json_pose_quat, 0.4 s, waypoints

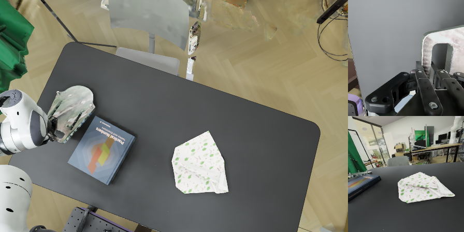R 389 501 91, -28 0 -96, 96 3 -28, 16. Camera 519 -4 1066, 17 7 -98, 41 -91 0
{"arm": {"position": [0.389, 0.501, 0.091], "rotation": [0.103, -0.689, -0.711, 0.097], "gripper": 0.016}}

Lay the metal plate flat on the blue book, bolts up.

{"arm": {"position": [0.327, 0.520, 0.183], "rotation": [0.239, -0.678, -0.655, 0.233], "gripper": 0.000}}
